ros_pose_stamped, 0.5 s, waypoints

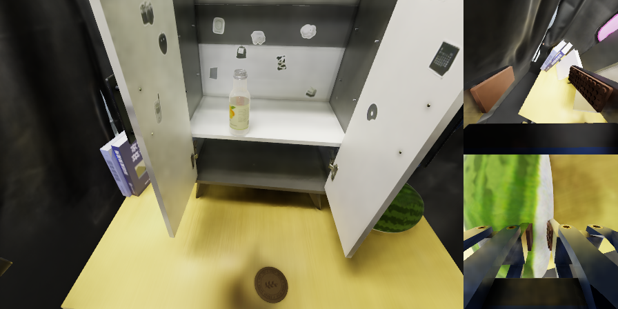R 595 -561 146, 11 24 -97, 92 -40 0, 15. L 319 527 432, 77 1 -64, 31 -88 36, 75. Base. Camera 20 1 730, 77 0 -64, 0 -100 0
right_pose: {position: {x: 0.5950, y: -0.5607, z: 0.1458}, orientation: {x: -0.829, y: -0.543, z: -0.111, w: 0.072}}
right_gripper: {position: 0.0150}
left_pose: {position: {x: 0.3191, y: 0.5266, z: 0.4318}, orientation: {x: 0.878, y: 0.224, z: 0.410, w: 0.100}}
left_gripper: {position: 0.0754}
base: {forward: 0.0000, left: 0.0000, turn_left: 0.000}

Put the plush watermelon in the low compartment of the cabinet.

right_pose: {position: {x: 0.5950, y: -0.5608, z: 0.1458}, orientation: {x: -0.829, y: -0.543, z: -0.110, w: 0.072}}
right_gripper: {position: 0.0000}
left_pose: {position: {x: 0.3190, y: 0.5267, z: 0.4317}, orientation: {x: 0.879, y: 0.224, z: 0.409, w: 0.100}}
base: {forward: -0.0229, left: 0.0092, turn_left: -0.026}
